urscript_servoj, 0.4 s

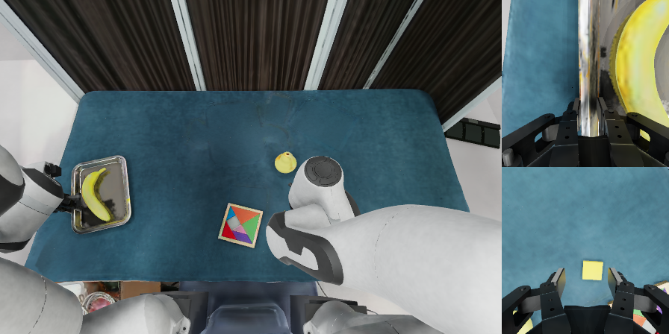R joints 10 -10 11 -170 4 160 99, 304 -141 89, 0 -1 -100, -80 60 -1, 51. L joints 24 21 19 -144 -23 163 0, 318 577 23, 1 0 -100, 30 -96 0, 19. Camera 104 -12 877, 40 1 -92, 3 -100 0
servoj([0.1821, -0.1816, 0.1998, -2.9679, 0.0773, 2.7900, 1.7253]) # right
rq_move(103) # right
servoj([0.4137, 0.3581, 0.3232, -2.5159, -0.3942, 2.8389, 0.0050]) # left
rq_move(199) # left

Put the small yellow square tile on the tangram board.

servoj([0.1712, -0.0521, 0.2400, -2.9288, 0.0442, 2.8765, 1.8345]) # right
rq_move(102) # right
servoj([0.3655, 0.3242, 0.3772, -2.5258, -0.3581, 2.8058, -0.0259]) # left
rq_move(254) # left
